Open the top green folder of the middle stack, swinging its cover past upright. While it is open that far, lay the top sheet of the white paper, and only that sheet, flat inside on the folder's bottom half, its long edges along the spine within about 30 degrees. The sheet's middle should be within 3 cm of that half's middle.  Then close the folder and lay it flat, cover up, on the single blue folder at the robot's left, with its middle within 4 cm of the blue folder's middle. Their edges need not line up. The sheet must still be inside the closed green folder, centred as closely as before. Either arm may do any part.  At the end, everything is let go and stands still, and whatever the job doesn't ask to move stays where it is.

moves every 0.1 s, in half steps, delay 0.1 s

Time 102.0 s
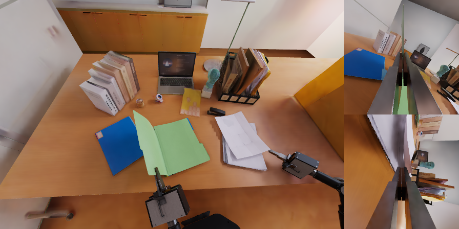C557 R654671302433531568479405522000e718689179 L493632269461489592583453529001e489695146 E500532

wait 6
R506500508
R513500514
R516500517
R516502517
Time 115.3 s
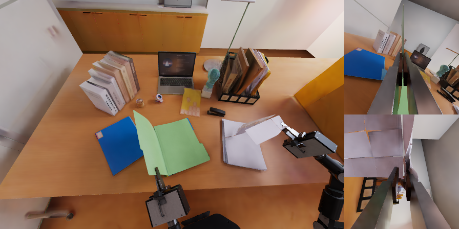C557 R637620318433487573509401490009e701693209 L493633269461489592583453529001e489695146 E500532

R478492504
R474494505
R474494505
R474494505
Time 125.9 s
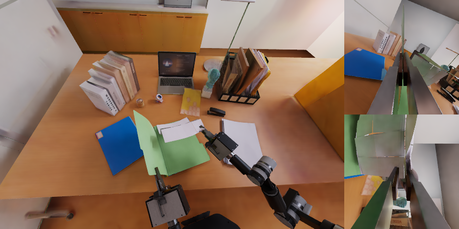C557 R545635318436503577498400503009e651684225 L493633269461489592583453529001e489695146 E500532

R505518483495500496500
R506520481493500496500e513504506
R506520481493500494500e517502511
R505518483495500494500
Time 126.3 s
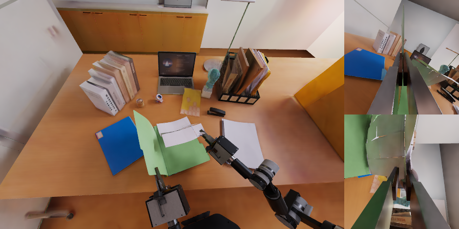C557 R547640314437510577494400508009e653685224 L493633269461489592583453529001e489695146 E500532

R505518483495500496500
R505518485495500496500
R505518485497500497500e513502506
R505520483497500497500e518504509
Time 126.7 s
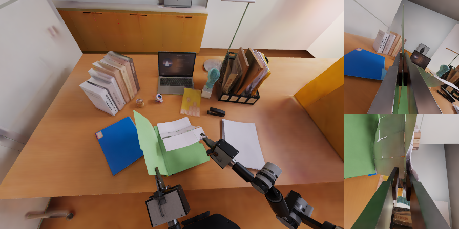C557 R548644311437514576492401511009e654686223 L493633269461489592583453529001e489695146 E500532

R507520483497500495500
R505520483495500494500
R505522483495500496500
R503512488
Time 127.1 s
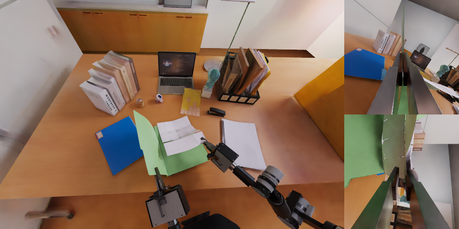C557 R549648307437518576489402514009e657687223 L493633269461489592583453529001e489695146 E500532

R503514488499500498500e514502508
R505520485497500497500e516502509
R506520485497500497500
R506522485495500496500
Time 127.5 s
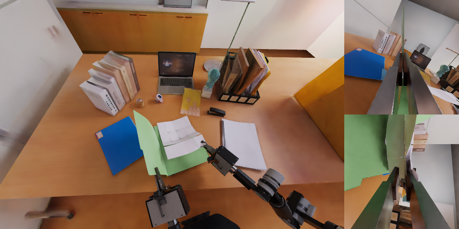C557 R550652304438521575487402516009e659688222 L493633269461489592583453529001e489695146 E500532

R507522483
R503512490
R503514490497500497500e509500505
R504520487495500496500e509502505
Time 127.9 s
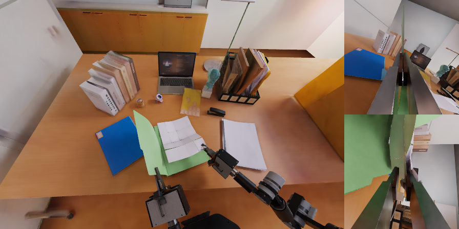C557 R551655302438524575485403518009e660689220 L493633269461489592583453529001e489695146 E500532

R506520485497500497500
R506520485497500497500
R504518487497500497500
R503516488
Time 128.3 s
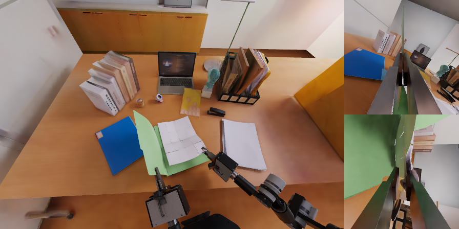C557 R552660298439528574483404522009e662689219 L493633269461489592583453529001e489695146 E500532

R502514492497500497500
R504514493e507500506
R502512492
R502512494499500498500
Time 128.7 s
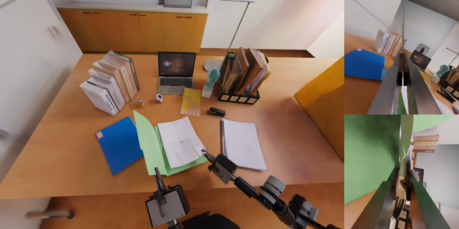C557 R552663297439529574482404523009e663690219 L493633269461489592583453529001e489695146 E500532

R501512496
R501508496
R504508495498500499500
R503508497
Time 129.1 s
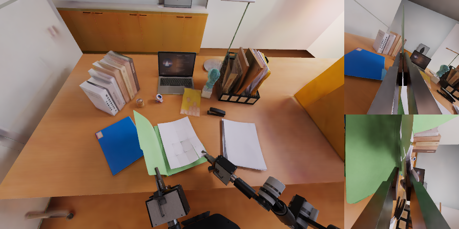C557 R553665296439531573481405524009e663690218 L493633269461489592583453529001e489695146 E500532

R501508498
R501508498499500498500
R501506498
R501504498
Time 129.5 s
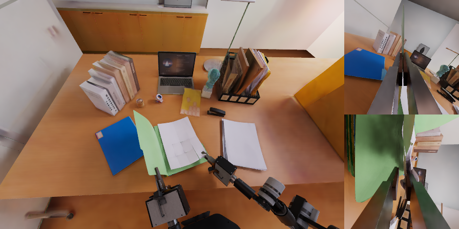C557 R553666295440532573480405525009e664691217 L493633269461489592583453529001e489695146 E500532

R501504498
R501504498
R501506498498500499500
R501506498
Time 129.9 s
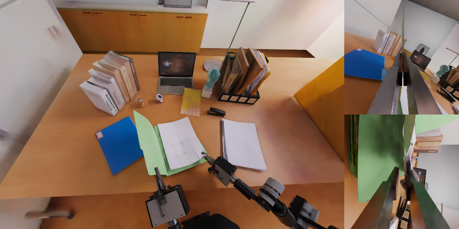C557 R553667295440533573479405525009e664691217 L493633269461489592583453529001e489695146 E500532

R501504498
R501504498e503498509
R501506498e505498510
R502504499499500498500
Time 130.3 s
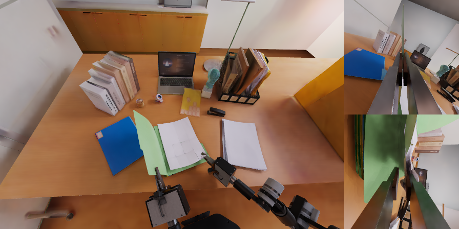C557 R553668294440533573479406526009e665691218 L493633269461489592583453529001e489695146 E500532

R502504499
R500502500
hold
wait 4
R500498500500500500505
